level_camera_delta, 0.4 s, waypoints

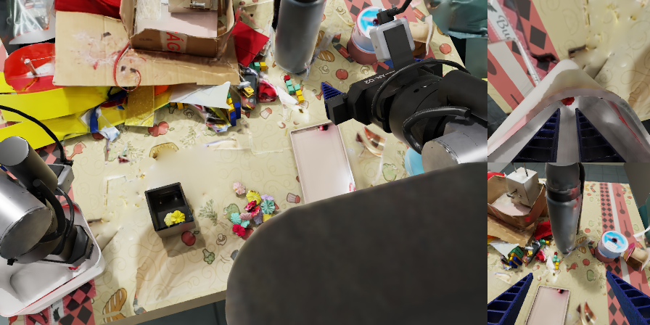R 168 657 393, -33 59 74, 91 0 41, 103. L -274 794 143, 0 100 0, 99 0 -12, 23. Camera 836, 0 93 36, 100 0 0

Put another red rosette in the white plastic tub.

L523410504500503500499
